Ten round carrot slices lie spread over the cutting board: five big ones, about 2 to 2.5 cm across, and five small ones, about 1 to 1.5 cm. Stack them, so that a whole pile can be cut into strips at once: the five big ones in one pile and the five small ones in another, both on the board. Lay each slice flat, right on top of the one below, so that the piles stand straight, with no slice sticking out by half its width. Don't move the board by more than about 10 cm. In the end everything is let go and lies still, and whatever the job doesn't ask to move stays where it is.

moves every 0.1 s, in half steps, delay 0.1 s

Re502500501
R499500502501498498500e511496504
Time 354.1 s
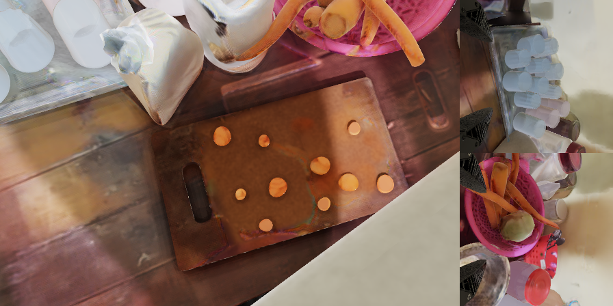C579 R569662334451558565580500560092e601652220 L414664276494559580600498509093e464653169

R499498504502494494500e524494505
R501498504503490490500e537488508
R498498506504488489500e547484510
R498500508504486487500e557478513
R495498509505482485500e566472516
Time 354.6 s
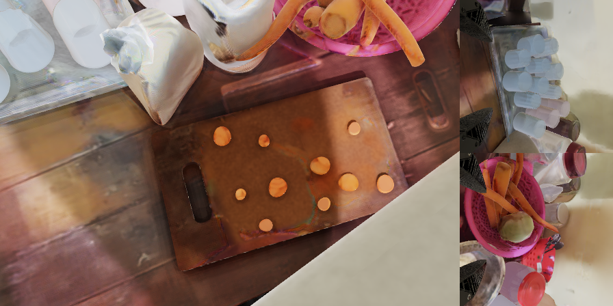C579 R568661335450560563575493566092e609650223 L414664276494559580600498509093e464653169

R494500506505480485500e573464521
R490498505505480483500e576456526
R487502500503478482500e578448531
R480500498503474482500e580438540
R477504493502474482500e580428546
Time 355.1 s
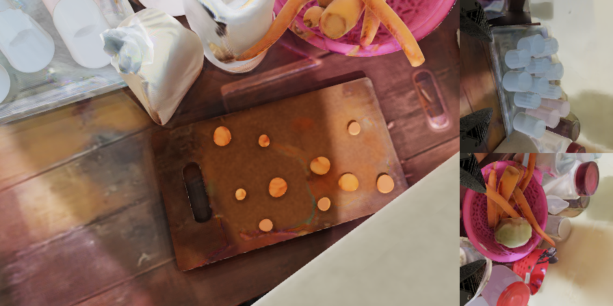C579 R564660336447564556560481578092e627639230 L414664276494559580600498509093e464653169

R472506489501474484500e576420553
R469508484498472485500e568412557
R467510477497472484500e559406567
R465512472495474484500e550400574
R463516465492474485500e538394579
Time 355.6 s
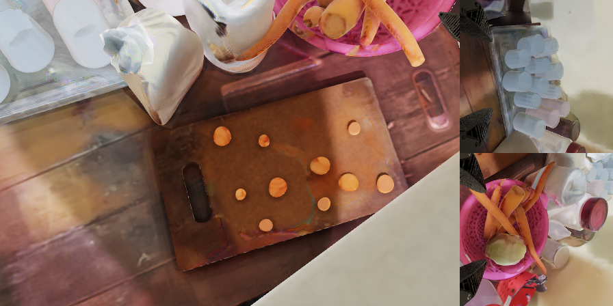C579 R555662332444571542536475590092e644618244 L414664276494559580600498509093e464653169

R464518461490476484500e524392583
R464522455488478486500e508390588
R463522451488480486500e493390590
R466526448486484485500e478394592
R467528446484486484500e463400593
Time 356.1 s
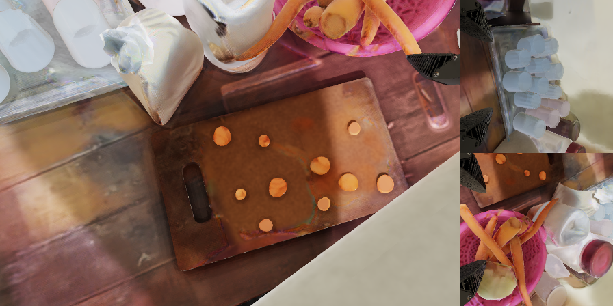C579 R545666321446581524516481597092e647591266 L414664276494559580600498509093e464653169

R469530444483488482500e446406592
R474530444485490481500e435410589
R477530445487492481500e424420583
R482536442485496481500e415432576
R486536443486498479500e405440571
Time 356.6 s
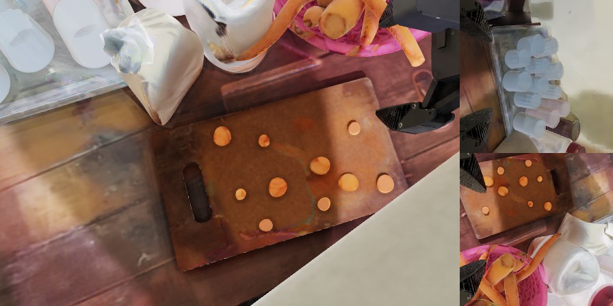C579 R537672306457590508506494600092e632569288 L414664276494559580600498509093e464653169

R488536444488498477500e398450565
R491534449493498477500e397460556
R495534450495500477500e397470548
R496532453494500479500e398478539
R502532454496500478500e403484530
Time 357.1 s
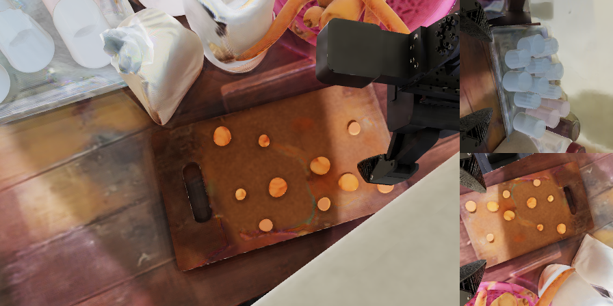C579 R535681293475597500506501600092e607558302 L414664276494559580600498509093e464653169

R504530459498502479500e406490525
R504526461500502481500e413494517
R506522468501500484500e423498512
R507518471500500485500e432500508
R505516476500500487500e442502505
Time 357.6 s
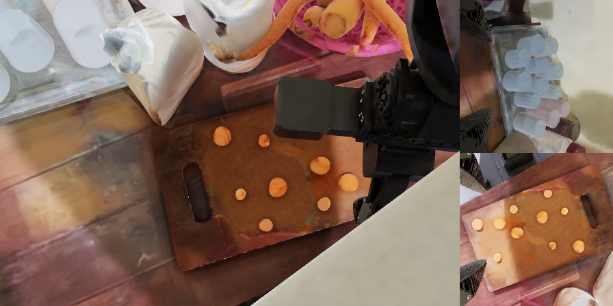C579 R536687283492600500508501600092e586555307 L414664276494559580600498509093e464653169

R505512483501500490500e453504502
R504510489502500492500e466504502
R500506492e479504502
R499502496e491502501
hold
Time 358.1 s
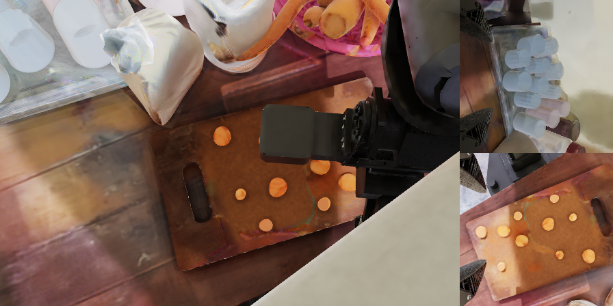C579 R537689280499600501508500600092e577556307 L414664276494559580600498509093e464653169

hold
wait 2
R499502504500500500460
R498506508499500497460
R497508510499500497460
R498508508500500500468
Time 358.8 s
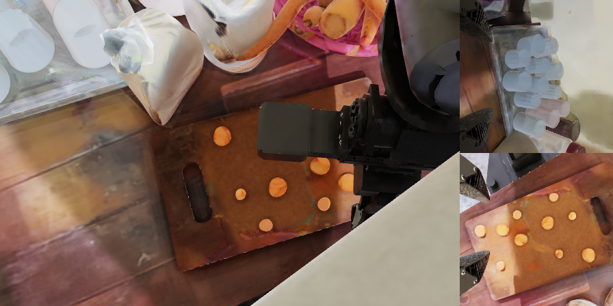C579 R537690281499600500508500600063e576556308 L414664276494559580600498509093e464653169

R500508508500500500483
R500506506500500500491
R501508504
R502510501
R502512501e505518506
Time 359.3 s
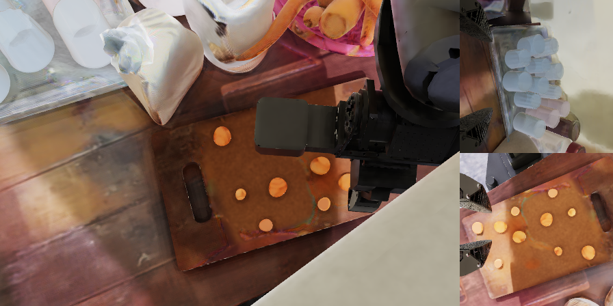C579 R536692282499600500508500600039e576557308 L414664276494559580600498509093e464653169

R499510502e506518506
R497510501
R497510501
R500512500
R499510502
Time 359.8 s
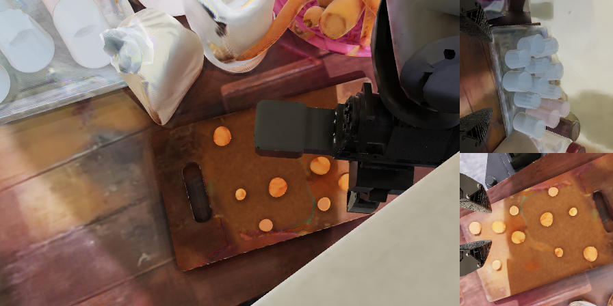C579 R536694282499600500508500600039e576560309 L414664276494559580600498509093e464653169

R501510503
R499512502
R502514501
R502510501
R502510501
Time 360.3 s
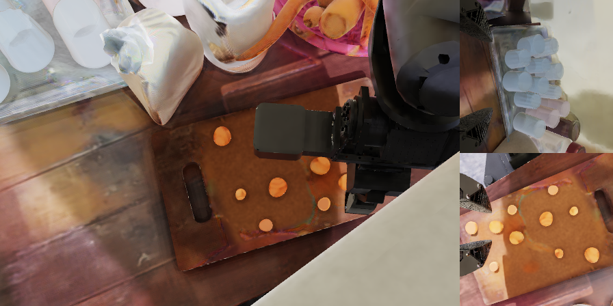C579 R536696282499600500508500600039e575562310 L414664276494559580600498509093e464653169

R499510502
R501512503
R499510502e507516504
R500510500e507518504
R498512499
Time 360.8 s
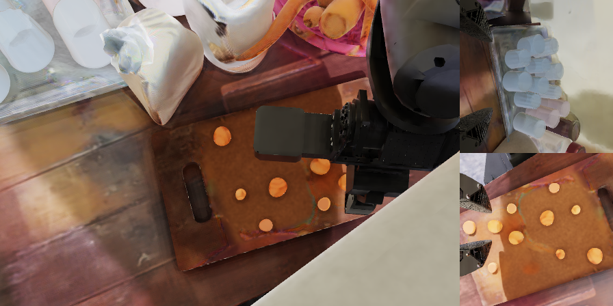C579 R537699282500600500508500600039e575565310 L414664276494559580600498509093e464653169

R499512502
R499510502
R501510503
R502510501
R502510501
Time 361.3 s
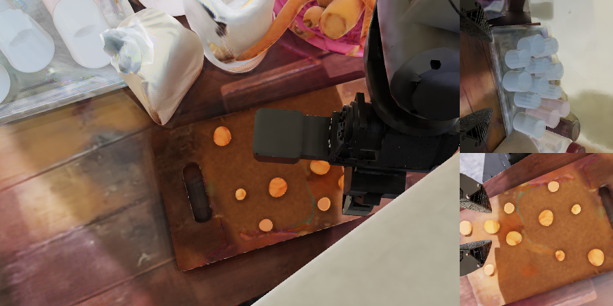C579 R536701282499600500508500600039e575567311 L414664276494559580600498509093e464653169

R499508502
R499508502
R499508502
R502508501
R501508503
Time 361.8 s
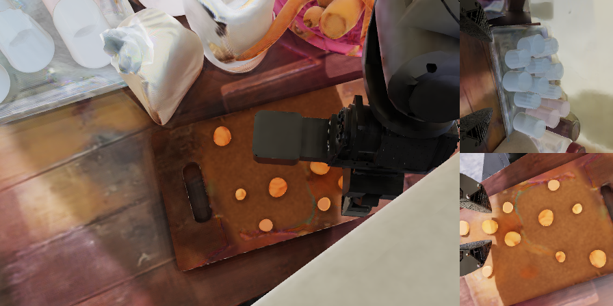C579 R536702282499600500508500600039e575568311 L414664276494559580600498509093e464653169

R501508503
R499508502e508514502
R500508500e508516502
R498508499
R499508502
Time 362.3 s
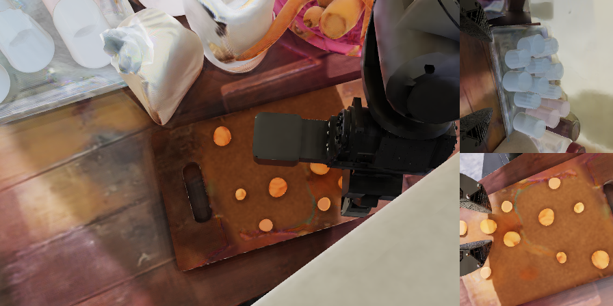C579 R537704282500600500508500600039e576571311 L414664276494559580600498509093e464653169

R499508502
R500500500
hold
R500498500
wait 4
R502498501500500500492
R504496501500500500492
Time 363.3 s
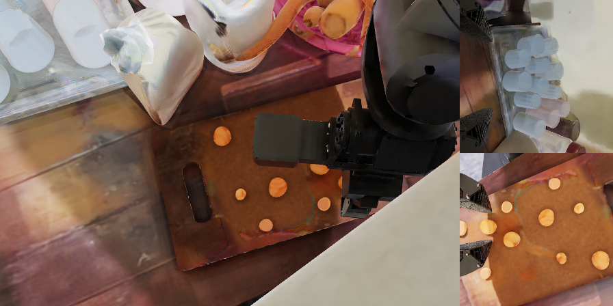C579 R537704282499600500508500600038e576571311 L414664276494559580600498509093e464653169

R504498501500500500474
R502500501500500500478
R502502501500500500484
R502502501500500500494
R503500499500500500494
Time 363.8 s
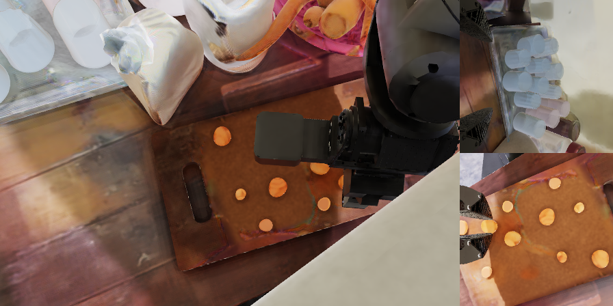C579 R537704282499600500508500600018e576571311 L414664276494559580600498509093e464653169

R503500499500500500494
R501500498500500500504
R500500500
hold
R500488500
R500474500
R487468508
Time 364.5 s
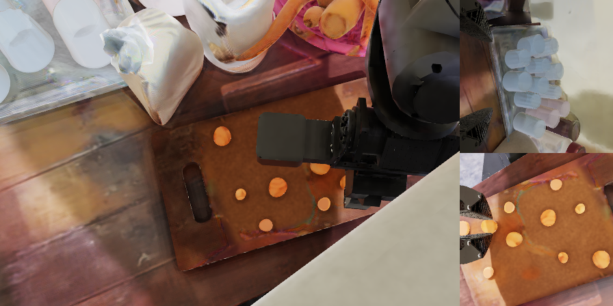C579 R537702282499600500508500600018e577570311 L414664276494559580600498509093e464653169

R474472515
R467484519
R471494518
R477498514
R482500511
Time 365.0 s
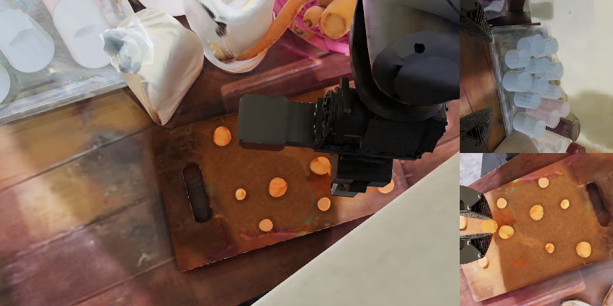C579 R532698285499600501508499600018e574566310 L414664276494559580600498509093e464653169

R485502508
R488504505
R489504501
R489502501e503516503
R491504501e505518504
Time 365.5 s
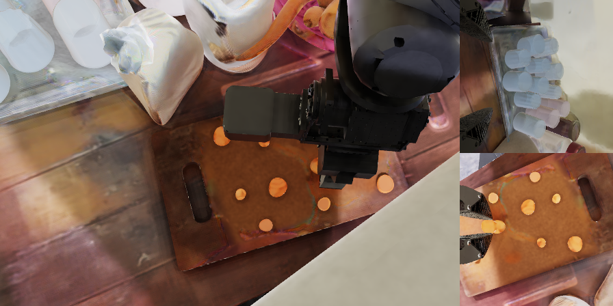C579 R529699287499600501508499600019e572567310 L414664276494559580600498509093e464653169

R489506503
R493504502
R496502499
hold
hold
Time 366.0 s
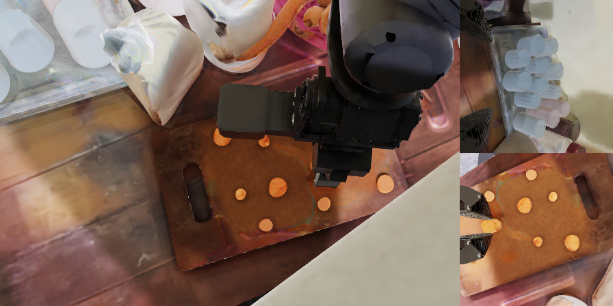C579 R528700288499600501508499600019e572569311 L414664276494559580600498509093e464653169

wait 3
R500504500500500500490
R500508500500500500504
R501512498
R501510498
R502508501
R501508503
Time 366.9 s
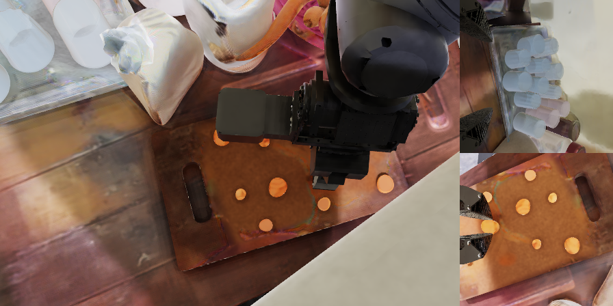C579 R528702287499600500508500600019e572570311 L414664276494559580600498509093e464653169

R502506501500500500515e510516503
R502502501500500500514e511514504
R497500501500502500512
R497500501500500500505
hold
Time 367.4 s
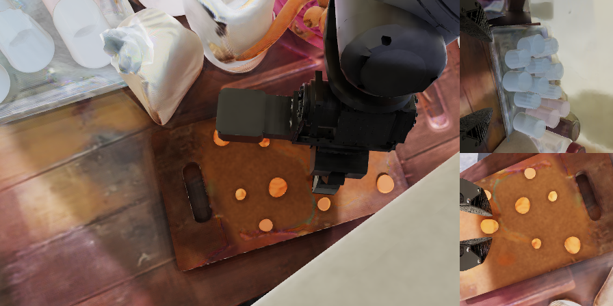C579 R528702287499600500508500600031e573572311 L414664276494559580600498509093e464653169

hold
hold
R502488501
R502476501
R482474492500500500506
R464480482500500500506
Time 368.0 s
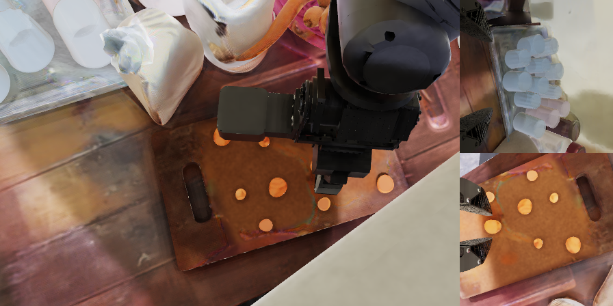C579 R528700287500600500508500600033e573571311 L414664276494559580600498509093e464653169

R454488479
R457496482e475516499
R467500485e487522502
R476506484
R479508487
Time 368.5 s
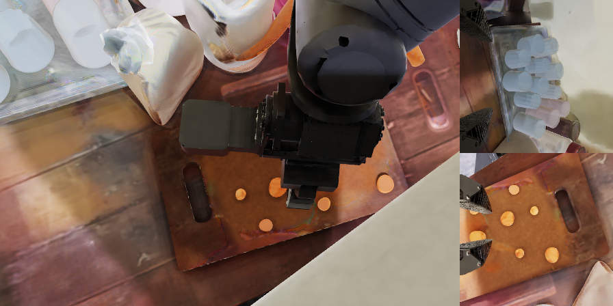C579 R519698283500600500508500600037e567573311 L414664276494559580600498509093e464653169

R483508488
R484506491e499524502
R485506493e505528504
R490504493
R493504496
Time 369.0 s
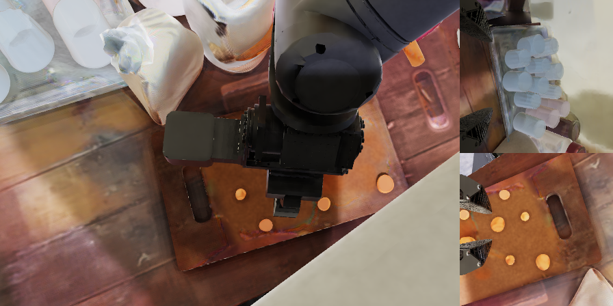C579 R516700281500600500508500600037e565577311 L414664276494559580600498509093e464653169

R495506496
R493508496
R492508498e508526502
R494506498e510524503
R495502496
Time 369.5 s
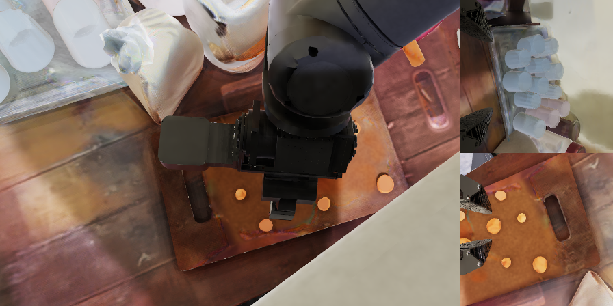C579 R515701280500600500508500600037e564580311 L414664276494559580600498509093e464653169

hold
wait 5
R500504500
R500510500
R500512500
R502512501e510522501
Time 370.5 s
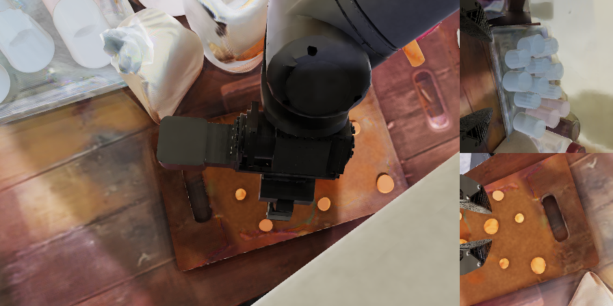C579 R514702280500600500508500600037e565582311 L414664276494559580600498509093e464653169

R501508498e512522502
R499506497
R499504497499500502477
R500502500500500500477
R501500498500500500482
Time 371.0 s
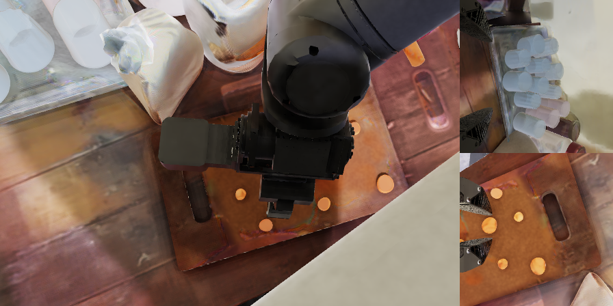C579 R514704281499600500508500600027e566585311 L414664276494559580600498509093e464653169

R499500497500500500493e506508500
Re506508500
hold
hold
R499500502500500500506
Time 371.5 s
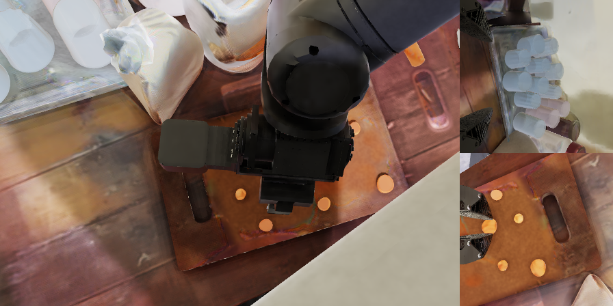C579 R514704280500600500508500600019e567586311 L414664276494559580600498509093e464653169

R502486501
R502470501
R516466509
R530470518
R542484521
R538494520
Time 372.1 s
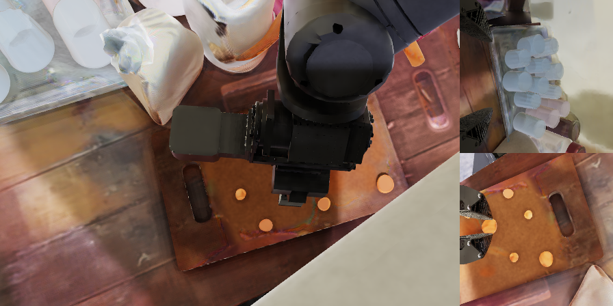C579 R518698282499600500508500600019e572582312 L414664276494559580600498509093e464653169

R533500515
R526502510
R523504507
R519504506
R515504505
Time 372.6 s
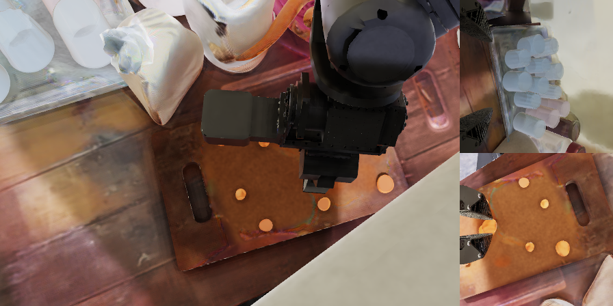C579 R525698286499600500508500600019e579581312 L414664276494559580600498509093e464653169

R513504504
R511502504
R510504501
R510506503
R510508501
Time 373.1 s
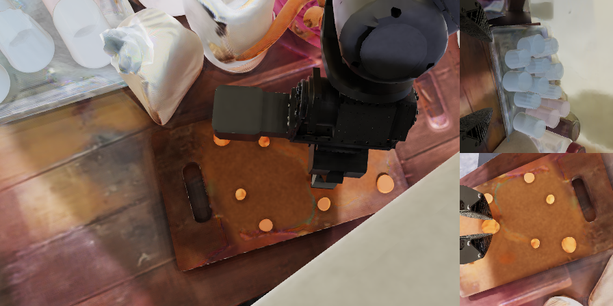C579 R527699287499600500508500600019e581581312 L414664276494559580600498509093e464653169

R507506498
R505502497
R503500497
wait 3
R503506499
R503510499
R501510498
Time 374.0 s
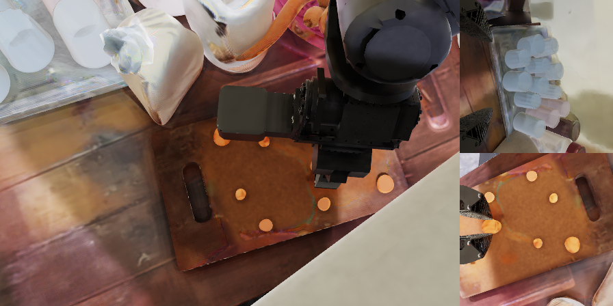C579 R528700287500600500508500600019e582582312 L414664276494559580600498509093e464653169

R500506500500502500517
R500504500500500500517
R499502502500500500514
R500502500500500500505
hold
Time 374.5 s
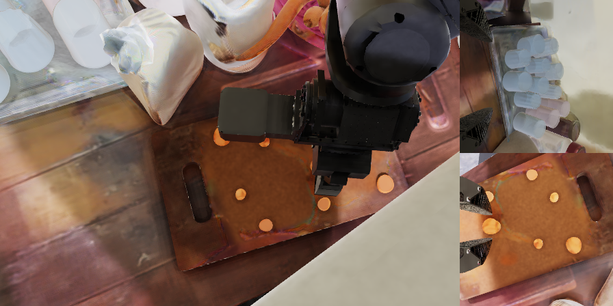C579 R528701287500600500508500600034e582583312 L414664276494559580600498509093e464653169

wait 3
R497488501
R497476501
R477474507502484501500
R455478515501468503500
R435486521501466503500
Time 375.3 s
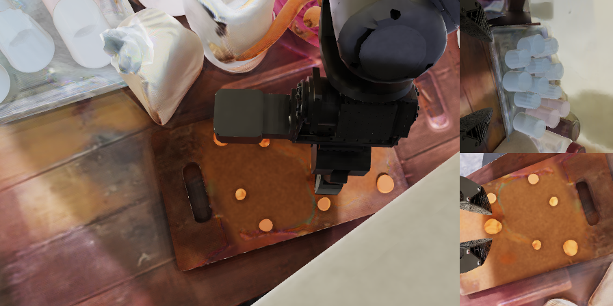C579 R526698287500600500500500600035e579581312 L414664276494559580600498509093e464653169

R427492525502472501500
R428496522500476500500
R428496522500476500500
R434498523502476501500
R442496519501478503500
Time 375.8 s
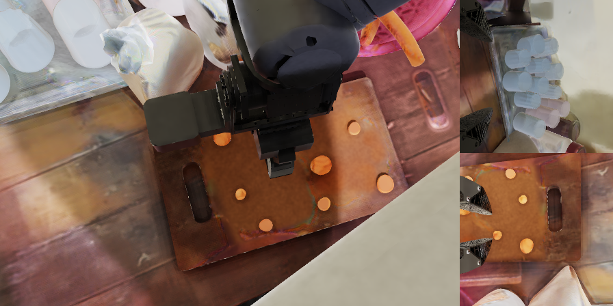C579 R510698293500600500475500597035e563579311 L414664276494559580600498509093e464653169

R458496514500484500500
R467502513500484500500e480516496
R472506510502482501500e487522496
R477510501499486502500
R481508500498488499500
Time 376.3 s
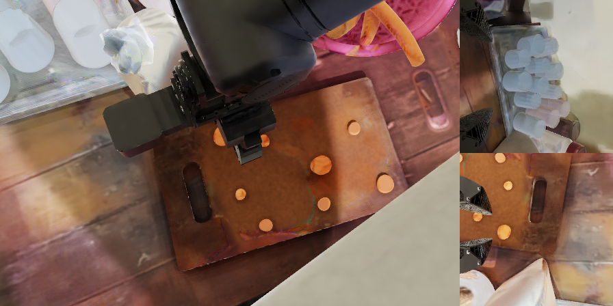C579 R500698296499600500460499592035e556581309 L414664276494559580600498509093e464653169

R486506504500490500500
R491504503500492500500e500516500
R495504503500490500500e506518502
R493506496498486499500
R495506496498484499500
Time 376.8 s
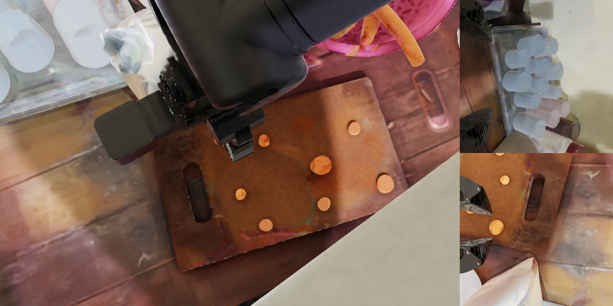C579 R498700297499600500451500587035e554583308 L414664276494559580600498509093e464653169

R496508501500482500500
R499506504502486501500e506512502
R500502500500494500500e508514502
R500500494
hold
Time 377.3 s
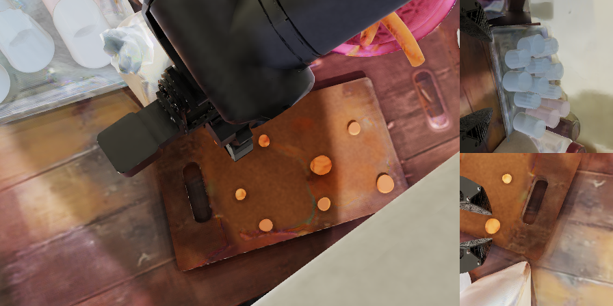C579 R497702297499600500442500582035e554584308 L414664276494559580600498509093e464653169

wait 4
R500504500
R500508500
R502512501
R502512501
R502510501e508526500
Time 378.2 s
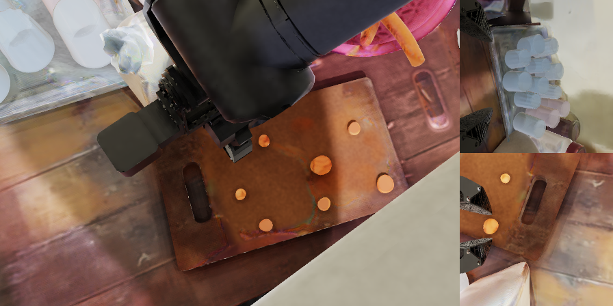C579 R497703297499600499442500582035e555585308 L414664276494559580600498509093e464653169

R500508500e510530501
R500506492498500499481
R500502494500500500481
R503500499500500500485
R501502498500500500494
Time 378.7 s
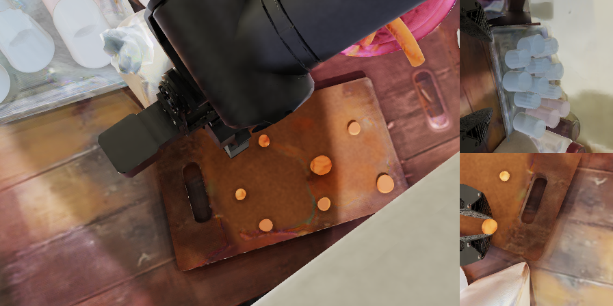C579 R497704297499600500442500582020e556589309 L414664276494559580600498509093e464653169

hold
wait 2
R502484501500500500507
R502466501
R518458495
R539462489
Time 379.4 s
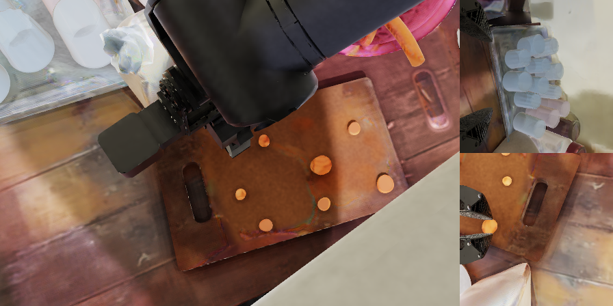C579 R498700296499600499442500582019e558587309 L414664276494559580600498509093e464653169

R560478483
R564490482
R567496481
R567498481
R562500482
